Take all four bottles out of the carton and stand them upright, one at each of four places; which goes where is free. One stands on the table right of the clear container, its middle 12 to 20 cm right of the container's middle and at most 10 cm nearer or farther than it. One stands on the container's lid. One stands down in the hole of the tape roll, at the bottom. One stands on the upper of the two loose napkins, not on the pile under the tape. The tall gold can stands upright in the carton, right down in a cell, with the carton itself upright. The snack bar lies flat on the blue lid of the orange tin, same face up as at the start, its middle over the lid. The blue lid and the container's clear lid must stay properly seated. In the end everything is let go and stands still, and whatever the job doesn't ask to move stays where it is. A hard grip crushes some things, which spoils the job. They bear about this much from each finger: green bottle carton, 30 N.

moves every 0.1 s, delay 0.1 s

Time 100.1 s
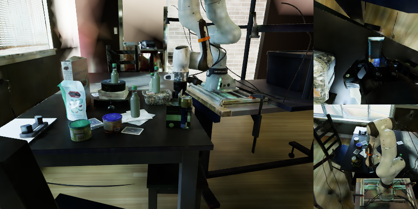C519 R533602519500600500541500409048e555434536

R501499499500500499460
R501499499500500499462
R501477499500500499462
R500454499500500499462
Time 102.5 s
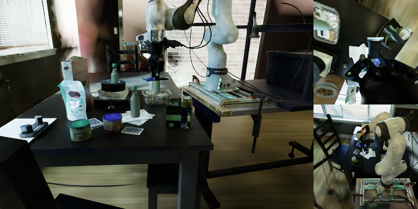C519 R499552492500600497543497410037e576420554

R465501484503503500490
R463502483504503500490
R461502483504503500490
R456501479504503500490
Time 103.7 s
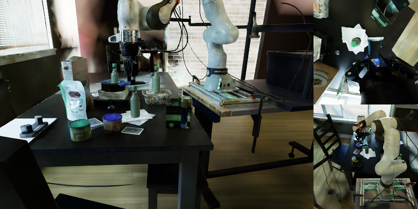C519 R471553471501600495543495410037e552433543

R464513486505504501490
R465520487506503501490
R465526488506503501490
R463531486506503502490
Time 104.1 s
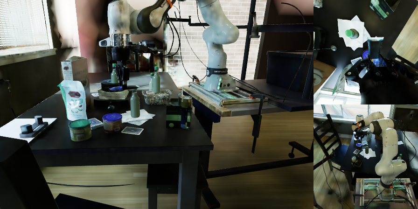C519 R463557465502600495543495410037e544441539

R469525491505503502490
R473531494505503502490
R476536497506503502490
R477539498506503502490
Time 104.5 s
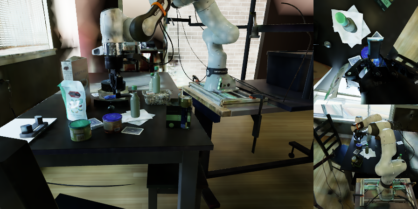C519 R457566461502600495543495410037e538450535

R480532499506503503490
R483530500505503503490
R485526502505503504490
R486523503504503504490
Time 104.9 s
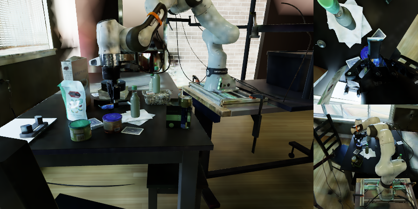C519 R455576459504600496543495410037e534458532

R487520504504503504490
R487517504504503504490
R488514504504503505490
R488513504504503505490
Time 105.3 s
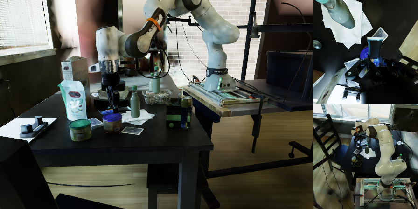C519 R454582459504600496543495410037e533462530

R489512504504503505490
R489512504504503505490
R489512505504503505490
R489509505504502505490
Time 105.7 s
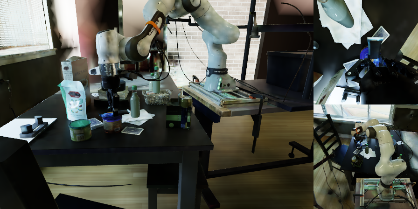C519 R454585459504600496542495410037e532464530

R489506505505502504490
R489503505505502504490
R489501505505502504490
R490501506505502504490
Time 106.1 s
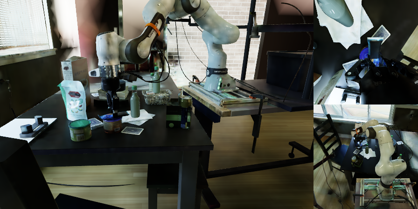C519 R453586458503600496543495410037e532465529

R491501507505502504490
R494502506504502503490
R497501504503502502490
R498501502
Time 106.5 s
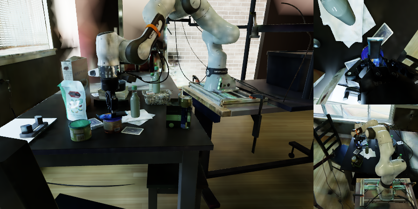C519 R452587460500600499542499409037e532465528

hold
hold
hold
hold
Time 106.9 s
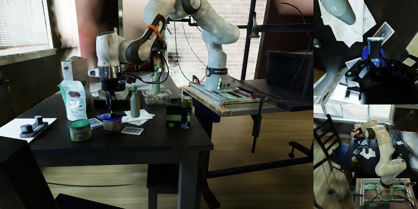C519 R451587460499600500541501409037e532465528

R502500501
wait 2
R501499501499500499528
R501499500499500499528
R501499500499500499528
R501499500499500499521
